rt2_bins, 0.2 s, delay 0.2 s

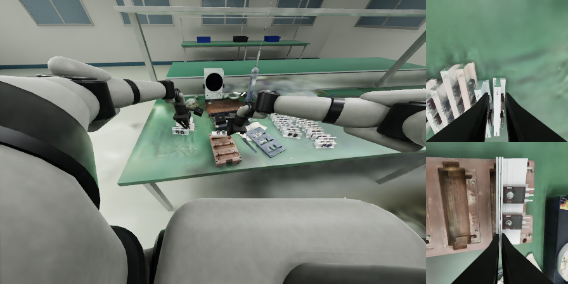R 509 -23 76, 16 33 -93, 96 16 22, 3. L 591 206 59, 0 -10 -100, -99 11 -1, 19. Base. Camera 62 59 475, 70 0 -72, 0 -100 0

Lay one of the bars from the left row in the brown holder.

0 128 128 127 128 129 128 255 128 128 127 128 128 128 199 128 128 128
